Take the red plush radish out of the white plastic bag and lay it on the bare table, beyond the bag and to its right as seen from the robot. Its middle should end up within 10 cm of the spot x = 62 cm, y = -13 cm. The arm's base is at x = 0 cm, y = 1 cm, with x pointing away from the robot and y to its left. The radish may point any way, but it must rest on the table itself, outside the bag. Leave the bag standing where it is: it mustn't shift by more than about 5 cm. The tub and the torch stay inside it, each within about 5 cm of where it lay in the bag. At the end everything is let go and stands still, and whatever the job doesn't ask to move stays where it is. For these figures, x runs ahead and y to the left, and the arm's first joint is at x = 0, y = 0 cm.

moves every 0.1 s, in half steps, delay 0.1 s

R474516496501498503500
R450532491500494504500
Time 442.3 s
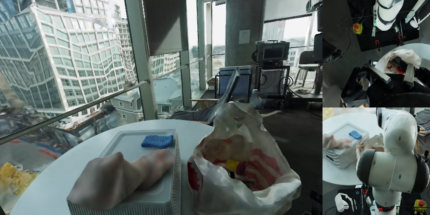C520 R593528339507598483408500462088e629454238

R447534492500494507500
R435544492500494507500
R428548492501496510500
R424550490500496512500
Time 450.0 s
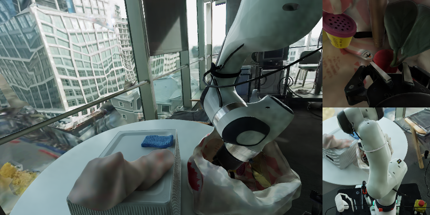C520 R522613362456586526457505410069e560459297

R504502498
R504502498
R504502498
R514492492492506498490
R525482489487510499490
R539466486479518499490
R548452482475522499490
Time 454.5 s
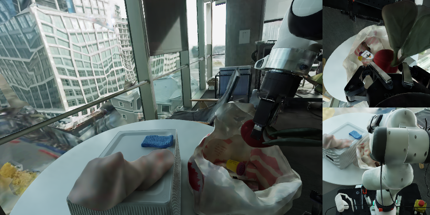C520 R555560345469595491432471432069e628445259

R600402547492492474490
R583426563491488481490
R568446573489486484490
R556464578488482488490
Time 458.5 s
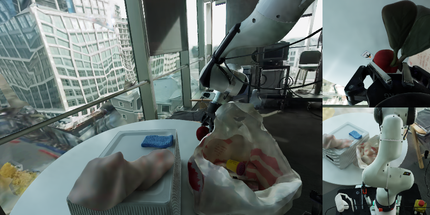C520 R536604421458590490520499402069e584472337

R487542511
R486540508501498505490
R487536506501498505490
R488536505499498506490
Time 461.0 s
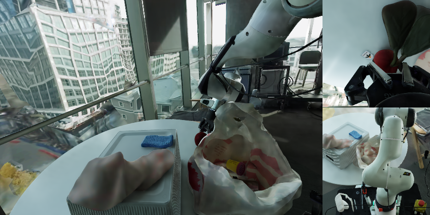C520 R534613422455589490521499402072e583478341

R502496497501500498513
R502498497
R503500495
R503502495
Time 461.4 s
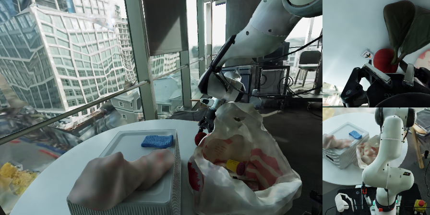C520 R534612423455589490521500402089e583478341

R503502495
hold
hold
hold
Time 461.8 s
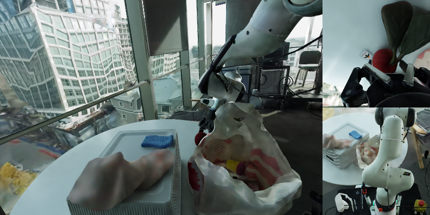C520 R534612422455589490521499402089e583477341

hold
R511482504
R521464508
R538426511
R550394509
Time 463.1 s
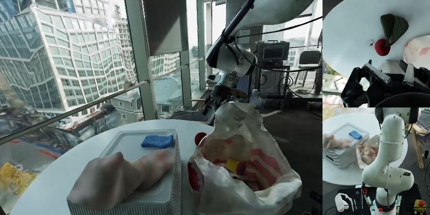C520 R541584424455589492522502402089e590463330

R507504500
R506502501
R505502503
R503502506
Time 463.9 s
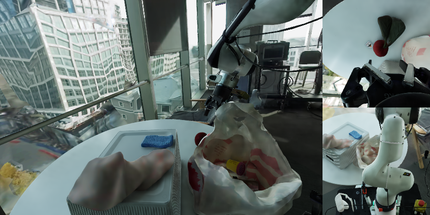C520 R543584423455589490521499402089e590463331

R497504505
R498506503
R499506502
R499504502
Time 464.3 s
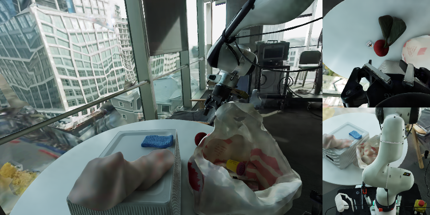C520 R542584424455589490521499402089e590463331

hold
hold
hold
hold
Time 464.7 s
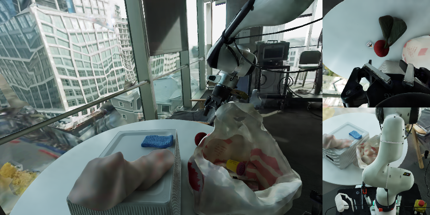C520 R542585424455589490521499402089e590464331

hold
hold
hold
hold
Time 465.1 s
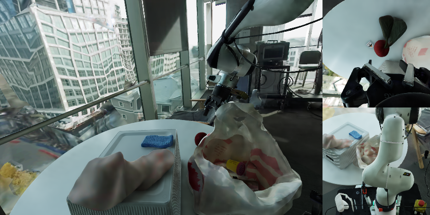C520 R542585424455589490521499402089e590464331

hold
hold
hold
hold
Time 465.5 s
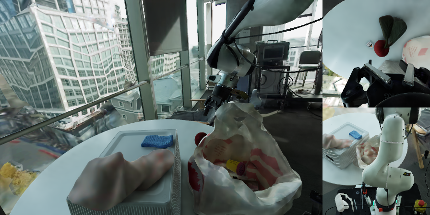C520 R542585424455589490521499402089e590464331

hold
hold
hold
hold
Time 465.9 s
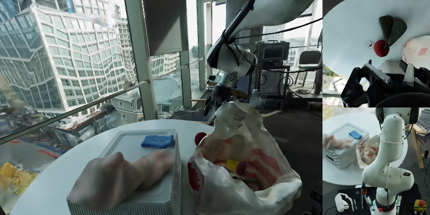C520 R542585424455589490521499402089e590464331

done
